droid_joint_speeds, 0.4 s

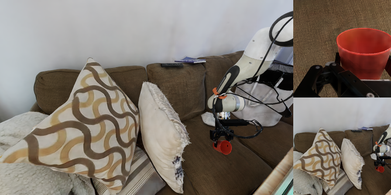R joints -5 56 -2 -121 20 145 -2, 339 -30 100, -49 22 -84, 42 91 0, 71. Camera 138 671 791, 69 -45 -56, -51 -86 6

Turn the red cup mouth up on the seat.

[-0.07, 0.35, -0.05, 0.61, -0.11, -0.95, 0.03, 0.65]
